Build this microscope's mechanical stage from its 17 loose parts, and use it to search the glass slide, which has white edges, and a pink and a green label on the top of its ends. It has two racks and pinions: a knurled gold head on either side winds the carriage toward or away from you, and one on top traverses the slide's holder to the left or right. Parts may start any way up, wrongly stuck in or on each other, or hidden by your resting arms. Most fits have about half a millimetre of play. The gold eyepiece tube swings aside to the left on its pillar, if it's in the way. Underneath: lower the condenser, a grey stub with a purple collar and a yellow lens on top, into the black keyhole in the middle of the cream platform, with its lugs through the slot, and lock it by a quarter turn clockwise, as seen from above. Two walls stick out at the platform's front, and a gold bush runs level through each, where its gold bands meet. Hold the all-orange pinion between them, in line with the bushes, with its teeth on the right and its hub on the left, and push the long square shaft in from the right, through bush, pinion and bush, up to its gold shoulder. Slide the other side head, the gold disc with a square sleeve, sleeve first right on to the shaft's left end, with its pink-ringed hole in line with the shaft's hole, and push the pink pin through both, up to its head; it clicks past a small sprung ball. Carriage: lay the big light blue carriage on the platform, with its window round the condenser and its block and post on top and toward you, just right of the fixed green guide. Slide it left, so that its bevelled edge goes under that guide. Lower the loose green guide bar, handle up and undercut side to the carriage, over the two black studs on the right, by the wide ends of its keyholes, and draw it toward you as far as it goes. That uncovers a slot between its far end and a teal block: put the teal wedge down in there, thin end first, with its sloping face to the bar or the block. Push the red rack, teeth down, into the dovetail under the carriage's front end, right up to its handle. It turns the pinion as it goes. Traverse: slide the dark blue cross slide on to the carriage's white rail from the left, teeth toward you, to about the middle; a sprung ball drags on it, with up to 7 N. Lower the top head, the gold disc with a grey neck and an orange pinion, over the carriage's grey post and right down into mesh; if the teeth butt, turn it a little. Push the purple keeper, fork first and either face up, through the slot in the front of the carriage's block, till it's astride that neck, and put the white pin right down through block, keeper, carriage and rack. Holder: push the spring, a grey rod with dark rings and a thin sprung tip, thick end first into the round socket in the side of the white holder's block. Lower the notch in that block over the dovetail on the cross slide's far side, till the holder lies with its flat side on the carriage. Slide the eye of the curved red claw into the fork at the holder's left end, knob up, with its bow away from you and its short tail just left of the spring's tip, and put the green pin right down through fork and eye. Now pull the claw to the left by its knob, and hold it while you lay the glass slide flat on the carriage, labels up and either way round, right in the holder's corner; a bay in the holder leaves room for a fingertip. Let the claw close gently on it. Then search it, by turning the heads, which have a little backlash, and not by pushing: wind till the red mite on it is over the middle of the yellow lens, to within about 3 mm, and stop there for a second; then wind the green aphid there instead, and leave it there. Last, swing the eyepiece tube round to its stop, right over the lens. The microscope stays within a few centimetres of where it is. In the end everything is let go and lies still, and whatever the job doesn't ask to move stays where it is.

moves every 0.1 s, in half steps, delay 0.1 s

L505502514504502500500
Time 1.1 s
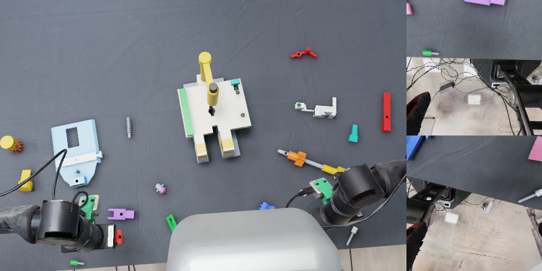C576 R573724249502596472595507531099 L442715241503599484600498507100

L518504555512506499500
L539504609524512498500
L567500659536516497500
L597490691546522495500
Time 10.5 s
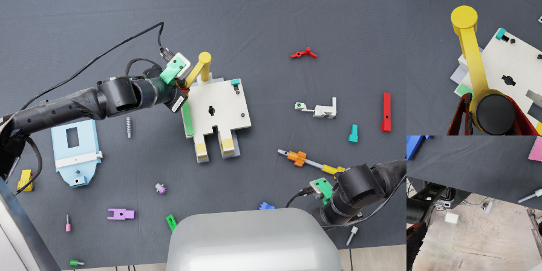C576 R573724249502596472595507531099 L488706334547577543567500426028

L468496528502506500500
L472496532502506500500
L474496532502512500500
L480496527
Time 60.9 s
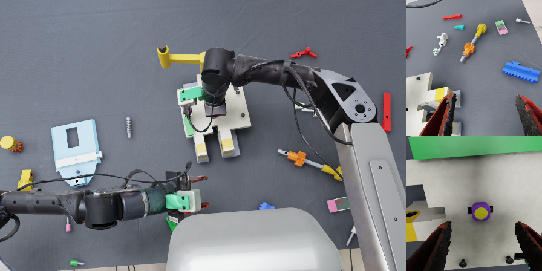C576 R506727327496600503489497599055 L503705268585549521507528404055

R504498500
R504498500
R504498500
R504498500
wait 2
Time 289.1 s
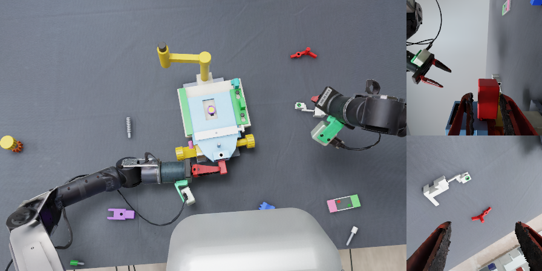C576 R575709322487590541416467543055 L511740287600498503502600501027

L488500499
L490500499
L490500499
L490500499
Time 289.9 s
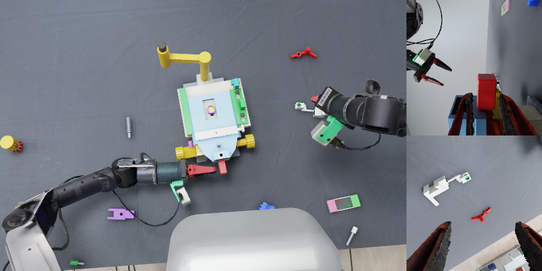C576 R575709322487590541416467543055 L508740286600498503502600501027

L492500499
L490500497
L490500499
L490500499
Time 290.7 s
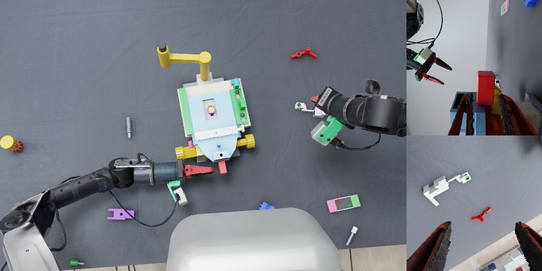C576 R575709322487590541416467543055 L506740286600498503502600501027

hold
hold
hold
hold
hold
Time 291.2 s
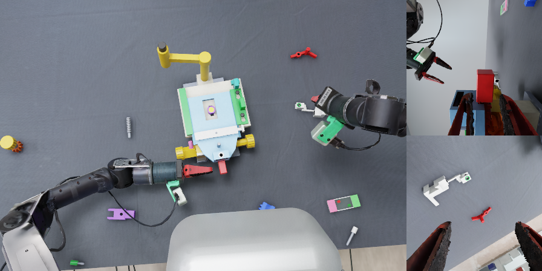C576 R575709322487590541416467543055 L506740286600498504502600501027

hold
R496512494496498500500
R488540475480494499500
R474578448460490501500
R455606421444488504500
R443618396431486505500
R432616375425484511500
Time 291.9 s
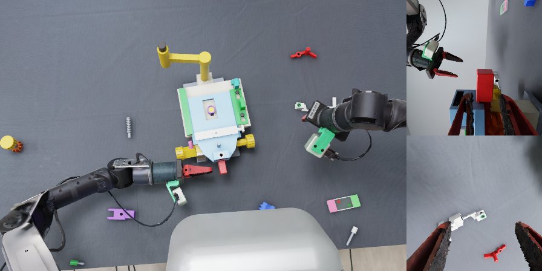C576 R569727308484599505413483547055 L506740286600498504502600501027

R425602364423486515500
R423584360423488517500
R423562370429490519500
R430542389439494518500
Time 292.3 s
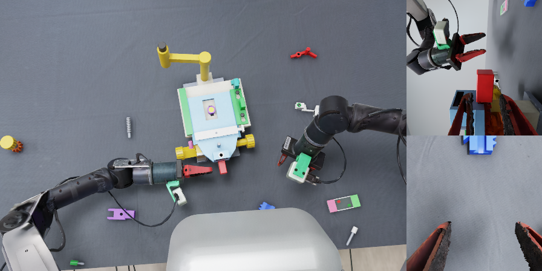C576 R558742284476588459410497544055 L506740286600498504502600501027

R444526416455498515500
R463514449473500510500
R481506479488500503500
R492502493
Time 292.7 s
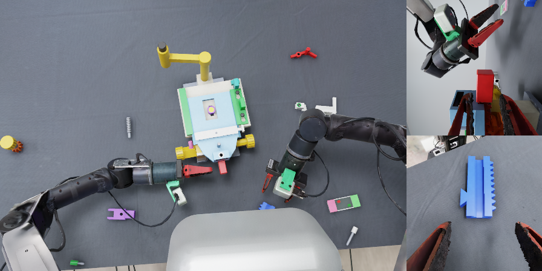C576 R549746270471571436410501543055 L506740286600498504502600501027

hold
R496500498
hold
hold
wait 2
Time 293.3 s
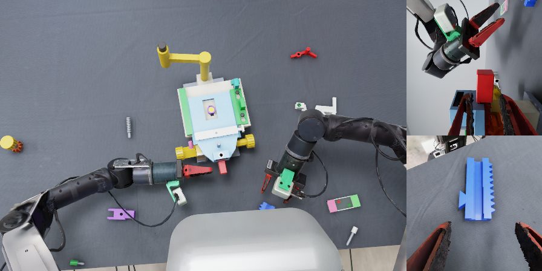C576 R548747270471571436410501543055 L506740286600498504502600501027

hold
R500500500500500500518
R500500500500500500518
R500500500500500500510
hold
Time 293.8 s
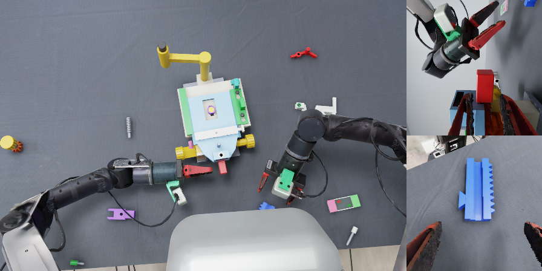C576 R548747270471571436410501543073 L506740286600498504502600501027

hold
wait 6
R493526485
R481572457498500498500
R476586440
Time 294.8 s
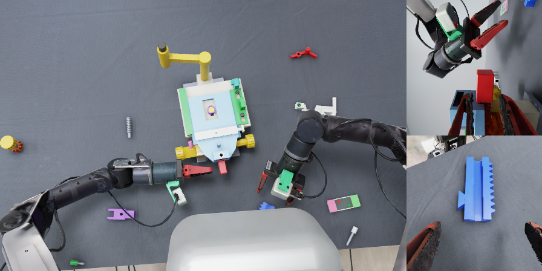C576 R547752267471571436410502543073 L506740286600498504502600501027

R483550457
R493514485
R498502504
R500502504
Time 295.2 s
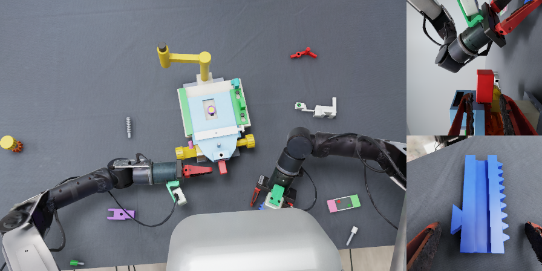C576 R545758261471569434409503542073 L506740286600498504502600501027

R500502504
R502500504
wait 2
R500500502500500500460
R500500500498500500460
R500500500498500500460
R500500500500500500460
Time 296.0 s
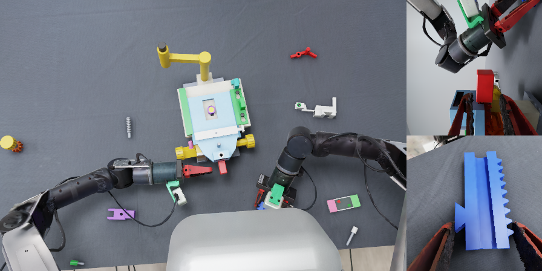C576 R545759262471570434410503543049 L506740286600498504502600501027

R500500500500500500460
R500500500500498500460
R500488500
R500476500
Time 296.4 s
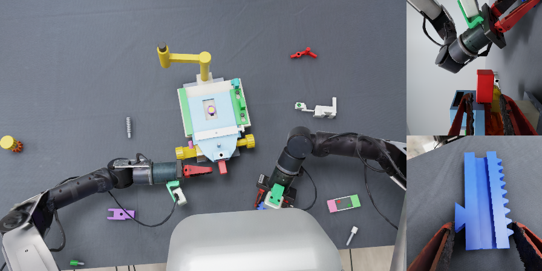C576 R545758262471570434410503543049 L506740286600498504502600501027

R500468500
R502466496
R502466496
R502476496
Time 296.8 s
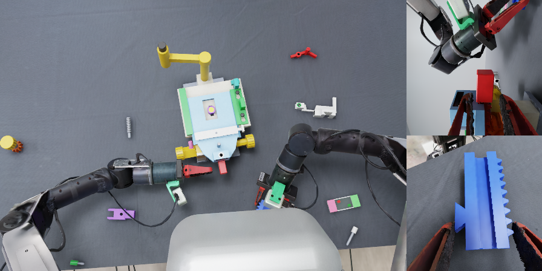C576 R544753262471570435410503543049 L506740286600498504502600501027

R502488496
R502494494
R502496494
R502496494
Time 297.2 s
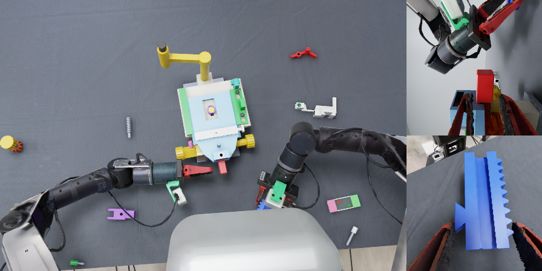C576 R544752263471570435410503543049 L506740286600498504502600501027

R500496496
hold
hold
hold
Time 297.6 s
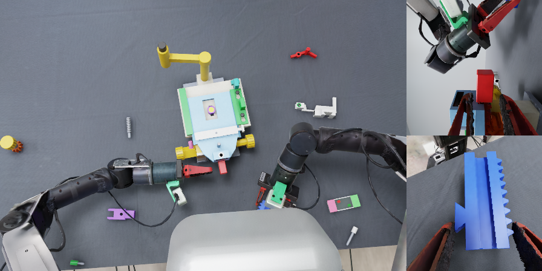C576 R544751262471570434410503543049 L506740286600498504502600501027

hold
L470492502
L402476503
L343460503498498498500
L349462508
L413482510502494504500
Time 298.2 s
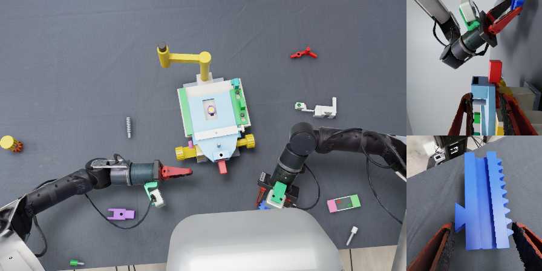C576 R544751262471570434410503543049 L488735285600496503504600500027

L472492506
L500494502
L502494502
L502496504
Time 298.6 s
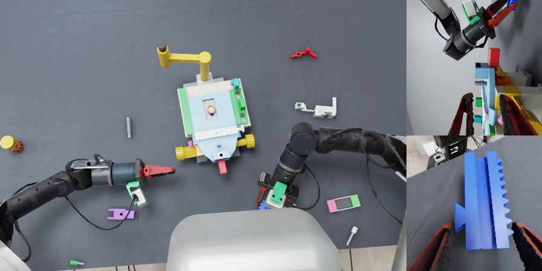C576 R544751262471570434410503543049 L481734285600498505502600500027

L502496504
L502496502
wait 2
L500496504
L501488512496496498500
L500478524494490498500
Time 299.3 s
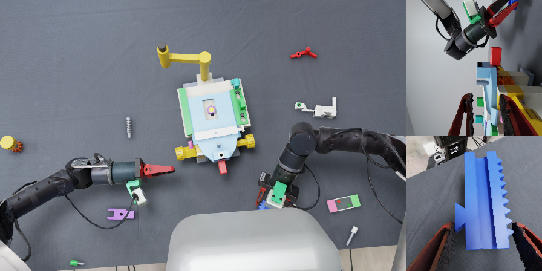C576 R544751262471570434410503543049 L481733286600497505503600500027

L502470532490484495500
L499460542488480495500
L493456548484478495500
L490450551482476495500
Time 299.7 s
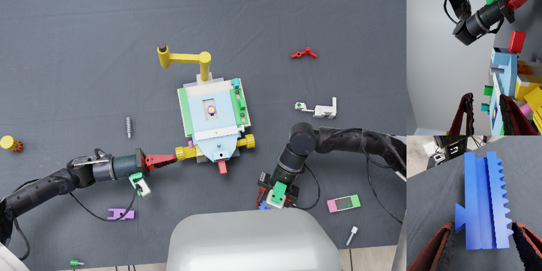C576 R544751262471570434410503543049 L482725294598493519509599490027

L488450551478474496500
L489452549474476496500
L487454543470476498500
L485460537466478498500
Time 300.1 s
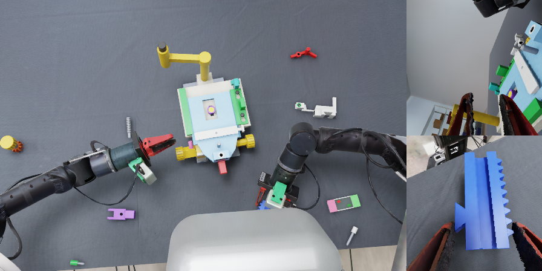C576 R544751262471570434410503543049 L482715305593495537516595473027

L486464523464480500500
L489474513460484501500
L494478496458488503500
L497484482456492503500
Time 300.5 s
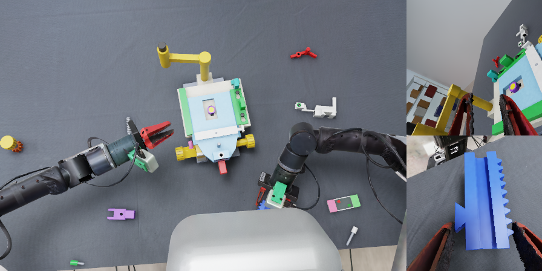C576 R544751262471570434410503543049 L481710308588506547520585451027

L500488464456498505500
L501492452455500507500
L504492440455504507500
L507492430457508507500
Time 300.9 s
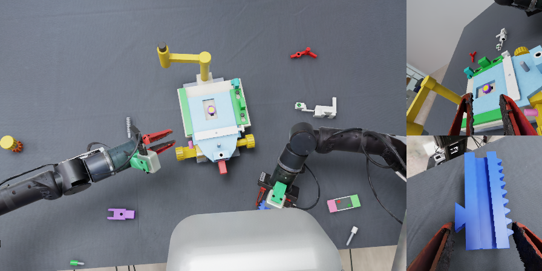C576 R544751262471570434410503543049 L483708300587524543519565426027

L507492422459512507500
L506492418463514507500
L504490418467514508500
L501490422473514508500
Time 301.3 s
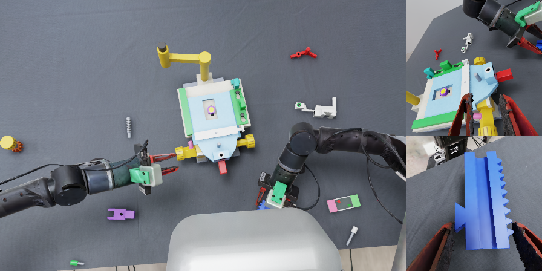C576 R544751262471570434410503543049 L485707281589539523507538408027

L501490430477512506500
L500492442482510505500
L497494456486508503500
L496496474492504503500
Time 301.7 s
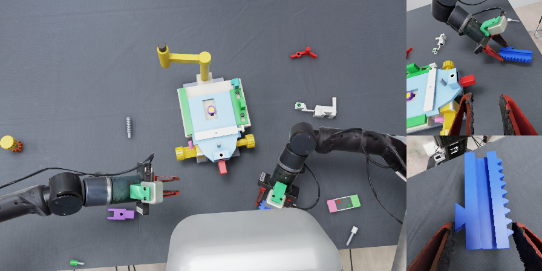C576 R544751262471570434410503543049 L486705269589544510499524403027

L495498490
L496500498
hold
hold
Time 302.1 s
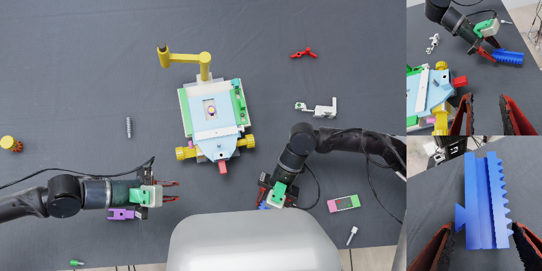C576 R544751262471570434410503543049 L486704268589545509498523403027

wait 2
R498498498498502500490
R493492489492508499490
R486484477484516499490
R478474466476522498490
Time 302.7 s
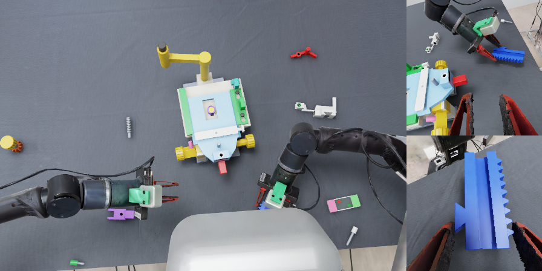C576 R543749260469567432412506547049 L486704268589545509498523403027

R473462458466528498490
R467452454456532495490
R463444453449536490490
R459436455443538488490
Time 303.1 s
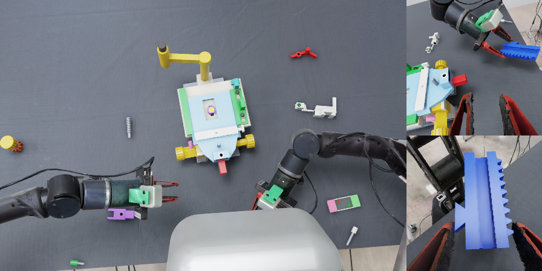C576 R537739251455546424425527561049 L486704268589545509498523403027

R457426461437540486490
R458422471429542481490
R459420483423540477490
R460420495418538474490
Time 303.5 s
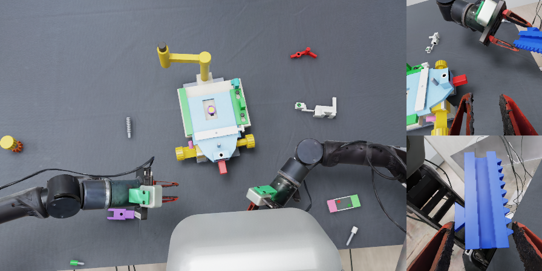C576 R529724246438519423447562558049 L486704268589545509498523403027

R461422509414536472490
R466430522410532470490
R470442530408528470490
R473454538406524469490
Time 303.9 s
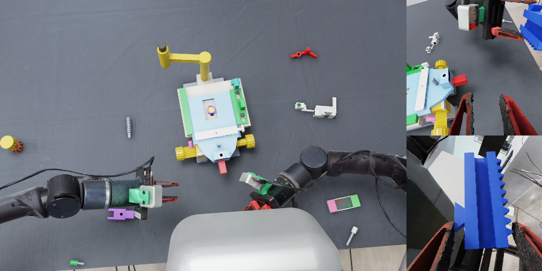C576 R521708249422488439474596515049 L486704268589545509498523403027

R479466545406520469490
R483478547408518470490
R487490545412514472490
R489500541416512474490
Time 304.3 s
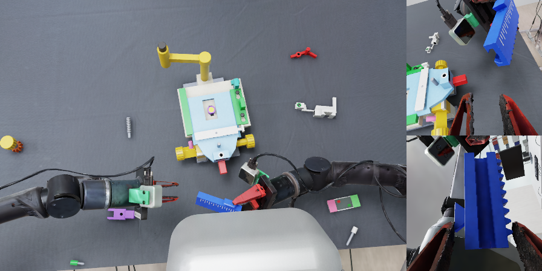C576 R516701259410474465494587451049 L486704268589545509498523403027

R491510537421510476490
R496516530427506481490
R498520524435504483490
R499520518445504486490
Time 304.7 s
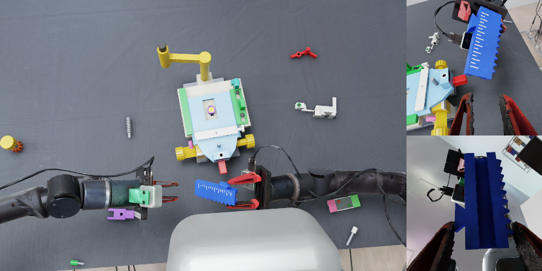C576 R514702267404475486501547412049 L486704268589545509498523403027

R499518512457504489490
R499514508468502492490
R500508502482500495490
R500504500494500498490
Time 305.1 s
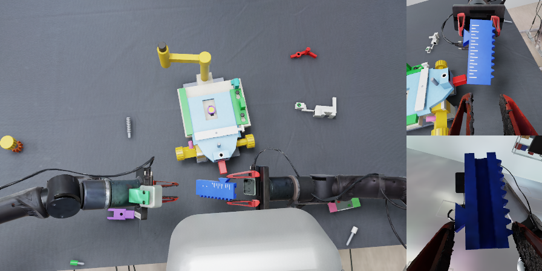C576 R514706270402479494501521402049 L486704268589545509498523403027

hold
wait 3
L506504500
L518512501
L534520500
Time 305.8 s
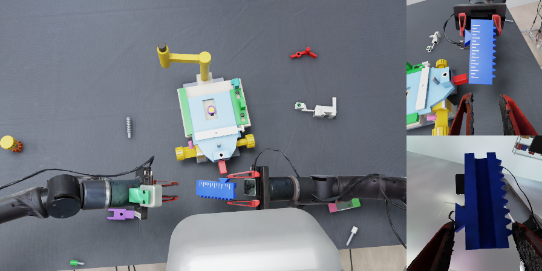C576 R514706270402479495501519402049 L486705269588546510499523403027

L546524499
L548520497
L538514497
L522506498
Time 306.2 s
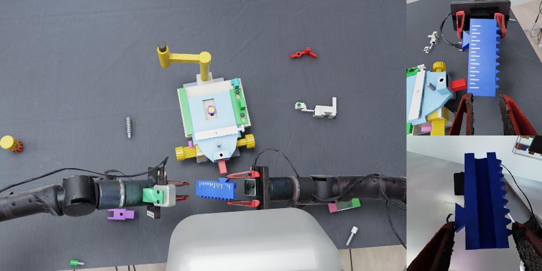C576 R514706270402479495501519402049 L492708269588546510499524403027

L508504499
L502504500
L500504502
L500504502
L500504502
hold
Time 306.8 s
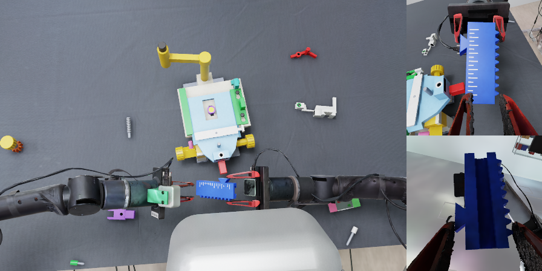C576 R514706270402479495501519402049 L494709269588546509498523403027

hold
hold
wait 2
L508504501500500500527
L516506501500500500527
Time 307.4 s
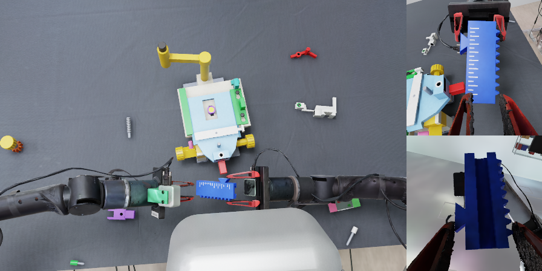C576 R514706270402479495501519402049 L494709269588546510499523403038

L520508499500502500515
L518508499
L516508499
L514508499
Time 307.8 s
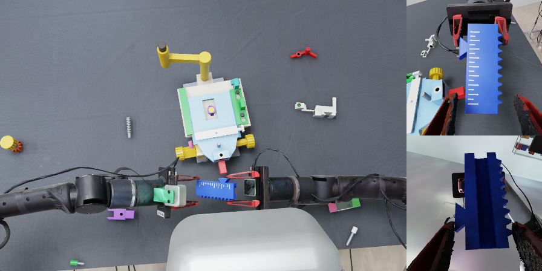C576 R514706270402479495501519402049 L498710269589545509498523403052

L512508499
L510508501
L508508501
L508506501
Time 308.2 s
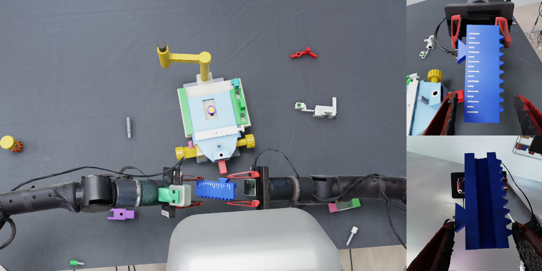C576 R514706270402479495501519402049 L500711269589545509498523403052

L508506501
L506506500
L506506500
L506506500
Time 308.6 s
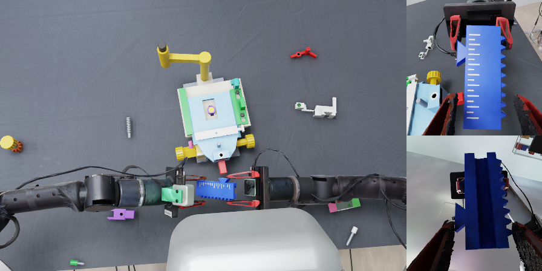C576 R514706270402479495501519402049 L501712269589545509498523403052

L504506498
L504506498
L504504500
L504504500
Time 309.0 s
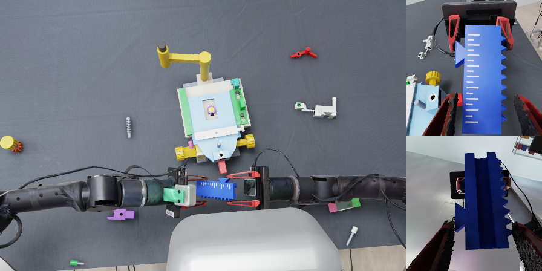C576 R514706270402479495501519402049 L502713269589545509498523403052

L504504500
L504506500
L504506500
L504506500
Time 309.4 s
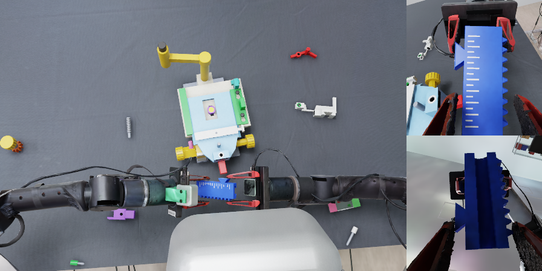C576 R514706270402479495501519402049 L503713269589545509498523403052

L502504500
L502504500
L502504500
L502504500
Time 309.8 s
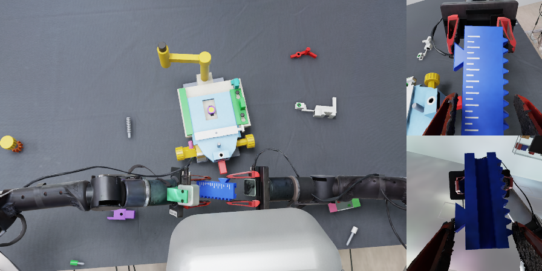C576 R514706270402479495501519402049 L504713269589545509498523403052

hold
hold
hold
hold
L498502502500498500460
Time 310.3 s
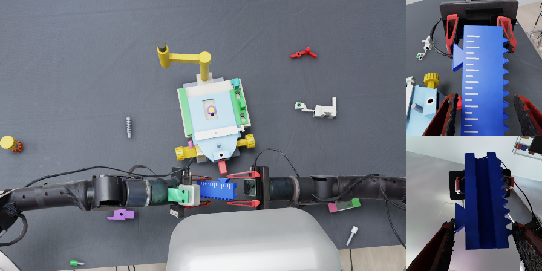C576 R514706270402479495501519402049 L504714269589545509498523403052

L500500500500498500460
L500500498500500500461
L500500498500500500461
L500500500500500500461
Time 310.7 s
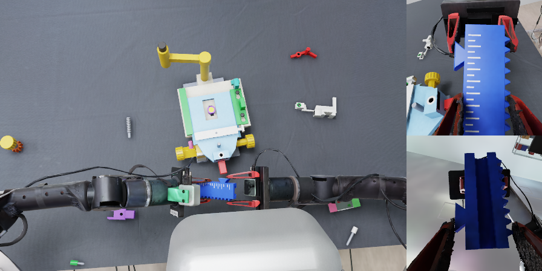C576 R514706270402479495501519402049 L504714270589545510498524403040

hold
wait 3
R500500500500500500515
R500500500500500500515
R500500500500500500513
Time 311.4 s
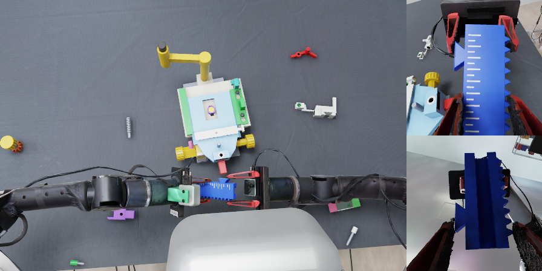C576 R514706270402479495501519402061 L504714270589545510498524403040

hold
hold
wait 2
R512504501
R524506502
